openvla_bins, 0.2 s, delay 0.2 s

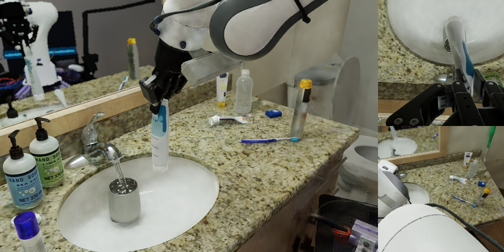R -66 -42 728, -29 71 64, -65 34 -68, 19. Camera 527, 0 -89 -45

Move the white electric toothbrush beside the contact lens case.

87 142 106 128 114 121 1
